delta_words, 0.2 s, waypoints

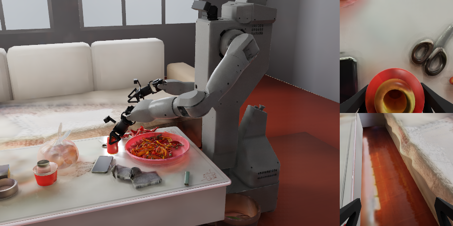R -262 702 2193, -91 42 -8, -9 0 100, 89. L -318 813 1782, -57 81 10, 17 0 99, 59. Camera 886, 0 34 94, 100 0 0

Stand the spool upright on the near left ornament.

R right 0 tipaway 0 close 1 L up 2 close 41
